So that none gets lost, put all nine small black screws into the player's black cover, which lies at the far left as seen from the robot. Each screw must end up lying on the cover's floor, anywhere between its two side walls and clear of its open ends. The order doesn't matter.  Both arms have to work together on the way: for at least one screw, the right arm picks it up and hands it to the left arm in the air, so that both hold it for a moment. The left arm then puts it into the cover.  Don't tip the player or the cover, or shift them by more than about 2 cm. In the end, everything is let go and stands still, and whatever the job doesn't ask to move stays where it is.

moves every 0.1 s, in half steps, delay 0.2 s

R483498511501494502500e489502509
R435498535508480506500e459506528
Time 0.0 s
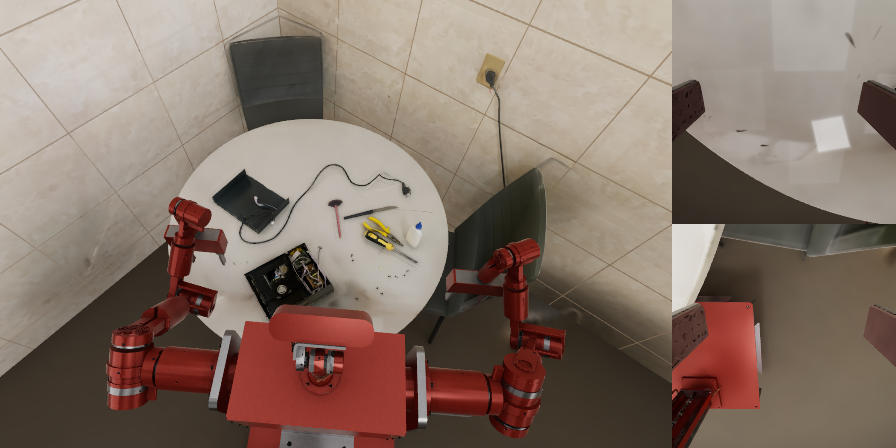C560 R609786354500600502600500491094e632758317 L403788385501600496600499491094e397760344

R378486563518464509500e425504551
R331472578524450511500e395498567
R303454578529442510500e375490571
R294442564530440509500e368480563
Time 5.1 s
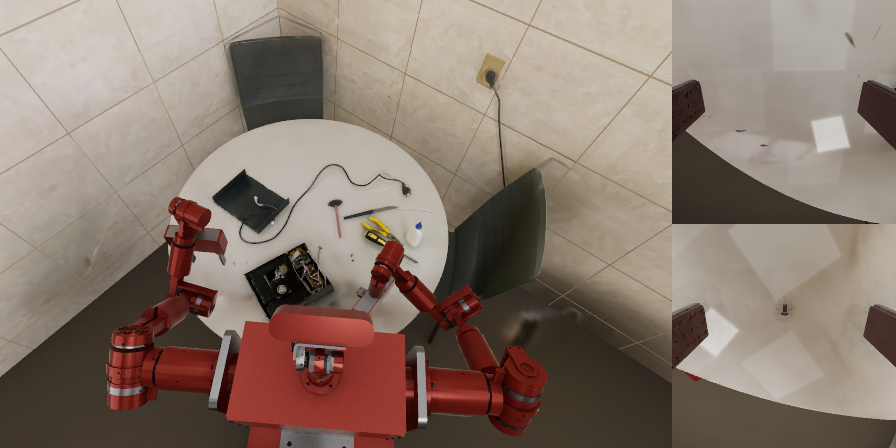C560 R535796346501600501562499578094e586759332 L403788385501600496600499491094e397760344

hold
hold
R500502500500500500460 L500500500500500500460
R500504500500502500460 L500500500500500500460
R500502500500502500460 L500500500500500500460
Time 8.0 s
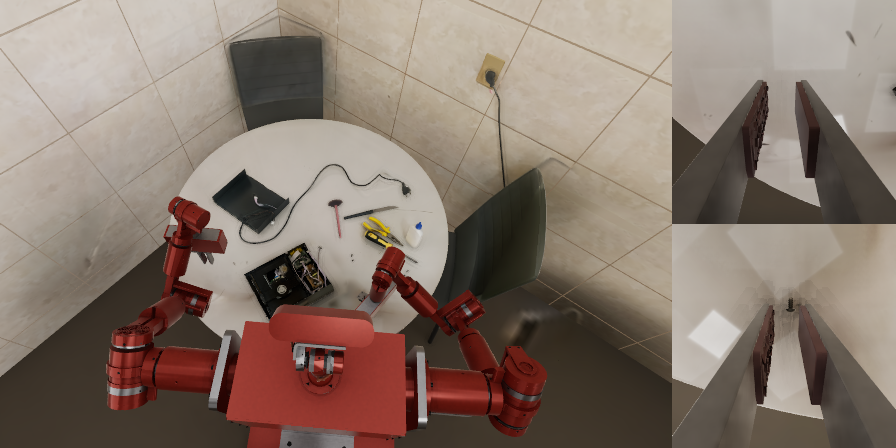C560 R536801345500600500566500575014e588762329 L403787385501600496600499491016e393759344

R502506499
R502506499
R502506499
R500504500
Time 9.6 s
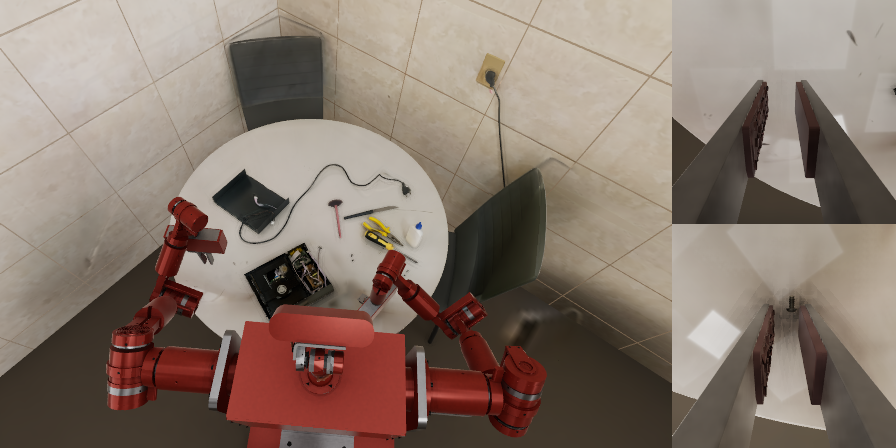C560 R536804344500600500566499575014e589764327 L403788385501600496600499491016e386757345

R500500500
hold
hold
hold
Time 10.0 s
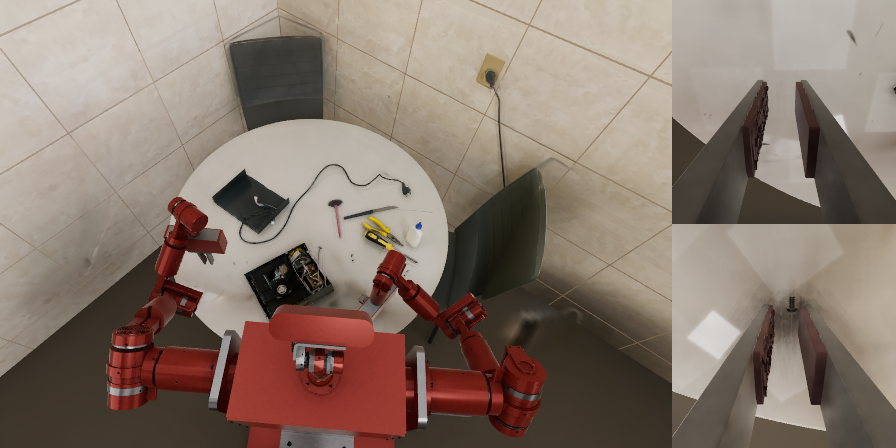C560 R536804344500600501566500575014e590764327 L403788385501600495600499491016e386757344

hold
R501500502
R503500503
R503498503
R504498505
R503500503
R500502503
R500504500
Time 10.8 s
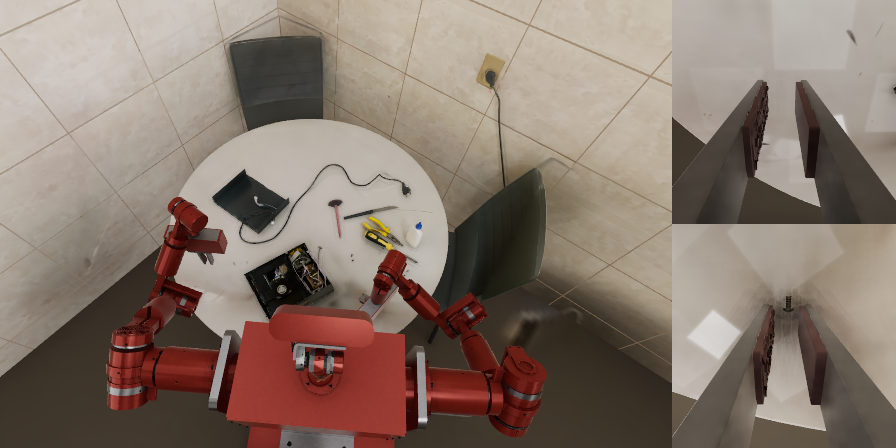C560 R537804344500600500566500575014e590763327 L403788385501600495600499491016e386757344

R500504500
R501506502
R501506502
R500500500
hold
R500500500
R500498500
R500498500
hold
R500500500500500500486
R500500500500500500486
hold
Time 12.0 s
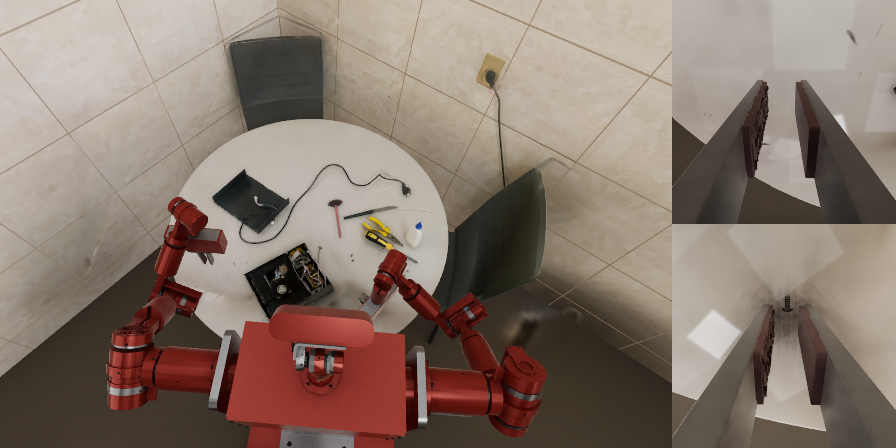C560 R537804345500600500566500575004e590763327 L403788385501600495600499491016e386757344

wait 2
R502492499
R500484500
R500478500
R500472500
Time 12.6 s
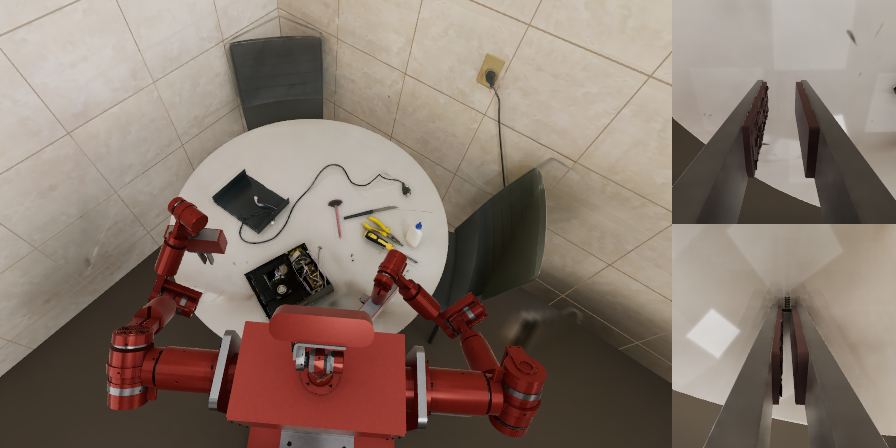C560 R537803344501600500566499575004e590763328 L403788385501600495600499491016e386757344

R500484500
R498496501
hold
hold
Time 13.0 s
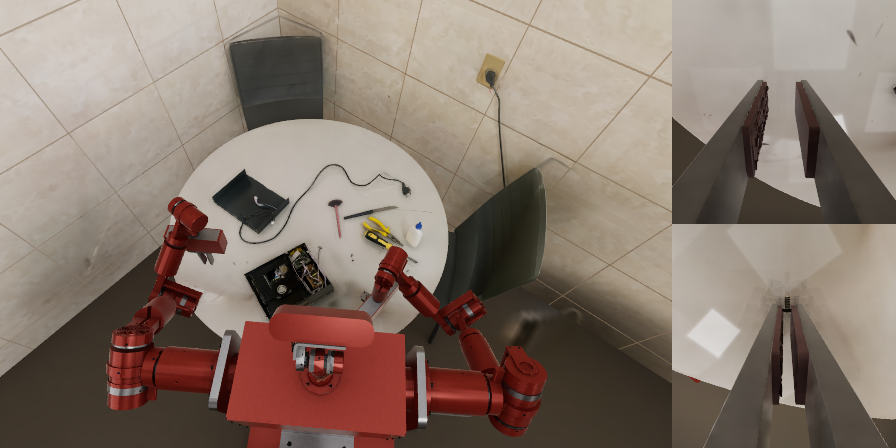C560 R537800344501600500566499575004e589762329 L403788385501600495600499491016e386757344

R498498501e500500500
R495498507500496503496e500500500
R490498513501492507496e503500500
R488494520500488510496e503500500
R483492527502484512496e500500500
R481492534503482513496e501500502
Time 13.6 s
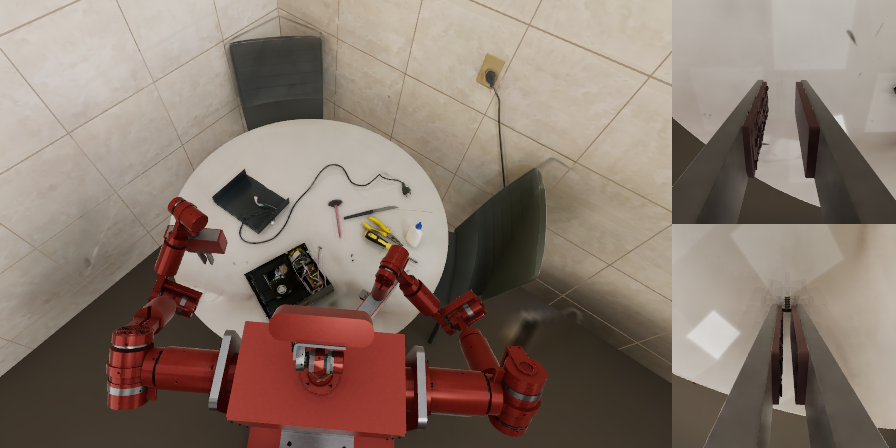C560 R535799347496600501561502579004e589762329 L403788385501600495600499491016e386757344

R480490539503480516496e503500500
R480488545504478517496e503500500
R481486549507476518496e503500500
R483484555511476520496e506500501
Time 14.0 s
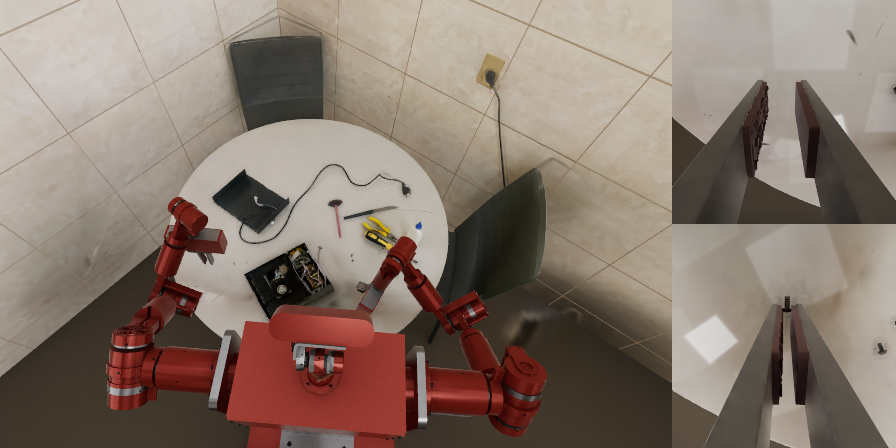C560 R531797355484599501547506588004e589761329 L403788385501600495600499491016e386757344

R485482558512474518496e506500501
R490482560514474517496e504498502
R492482560517476517496e506500501
R496482565518478516496e507500499
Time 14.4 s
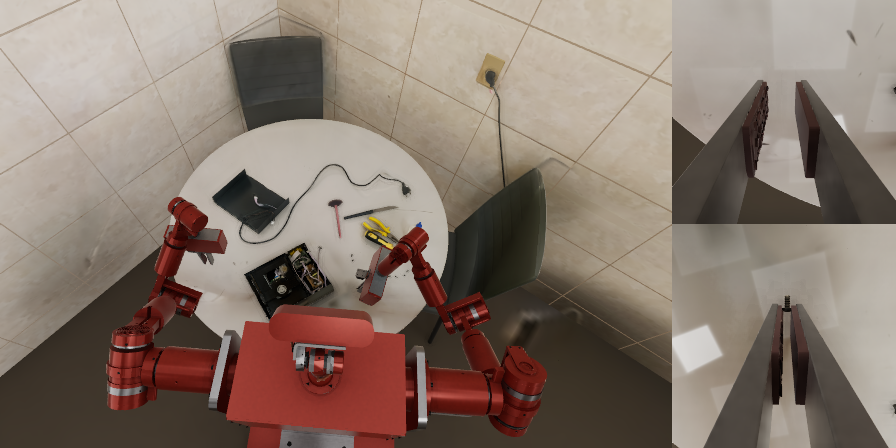C560 R527793367470595505527503596004e590761329 L403788385501600495600499491016e386757344

R499482562520478515496e506500501
R504482562521478514497e504500499
R508482558522482511496e503498500
R510484556520484509497e504498502
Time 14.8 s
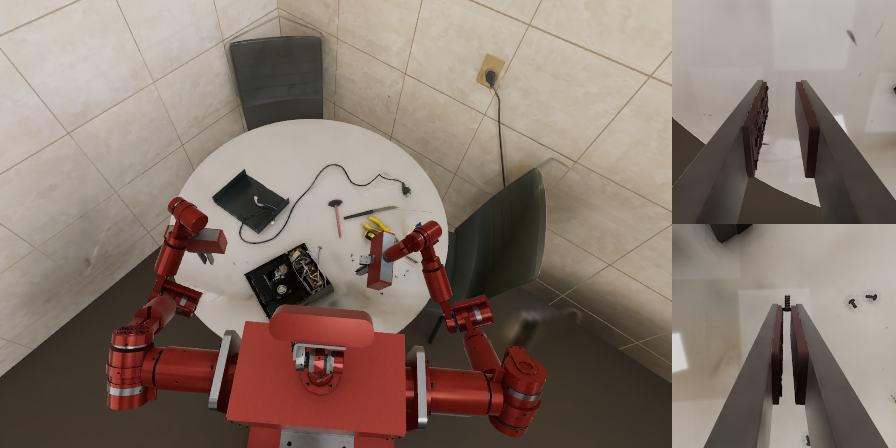C560 R527789381458590513509490599004e591761329 L403788385501600495600499491016e386757344

R510486551519484508497e504498502
R513488544515486506496e504498502
R513490538514490504497e504498502
R510492531513492503497e503500497
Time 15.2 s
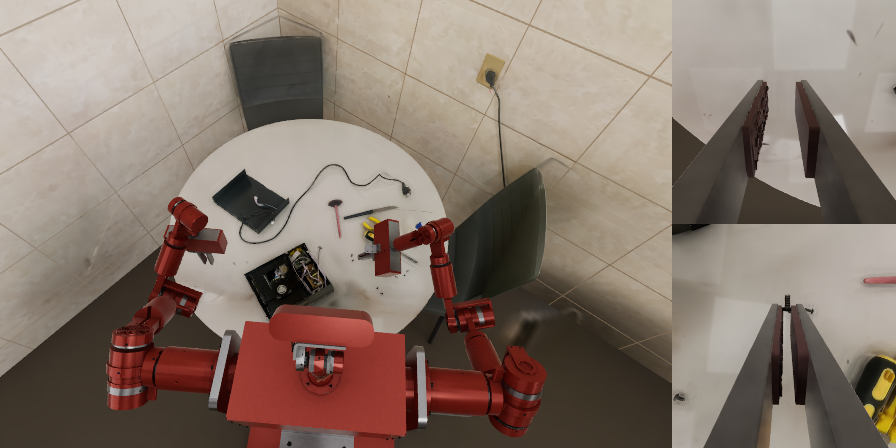C560 R529786392451585520498476597004e592761329 L403788385501600495600499491016e386757344

R508494522510494502496e502500499
R504498512e502502499
R501498504e500500500
hold
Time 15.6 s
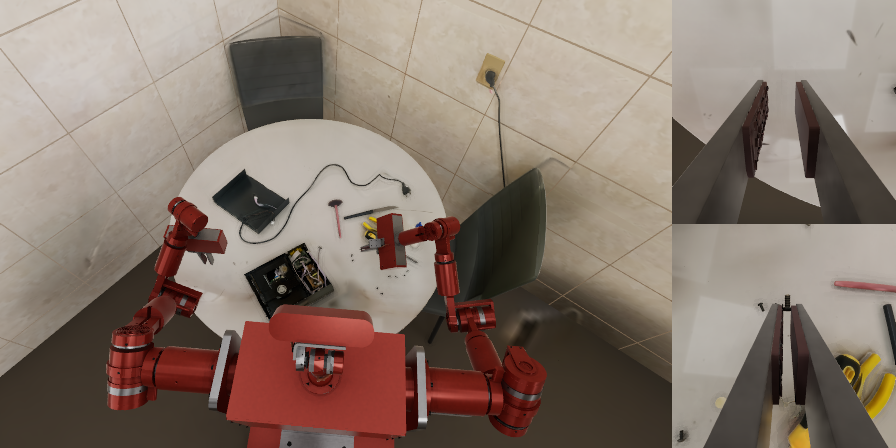C560 R531785397448582523494469595004e593761329 L403788385501600495600499491016e386757345

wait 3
L500488500
L500476500
L498472501
L501472502
